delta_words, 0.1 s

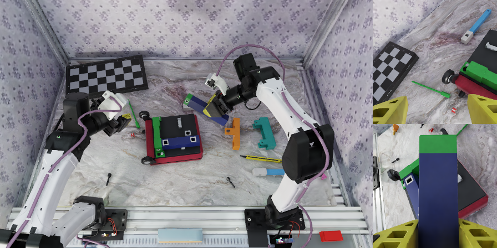R 72 739 494, -76 64 -1, 31 39 87, 30. L -215 708 468, 43 53 74, 72 30 -63, 53. Camera 953, 0 86 50, 100 0 0

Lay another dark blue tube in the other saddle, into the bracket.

R left 33 up 28 away 34 tipnear 19 cw 15 tipleft 10 close 13 L right 53 up 13 away 30 tipaway 18 cw 17 tipleft 3 open 1
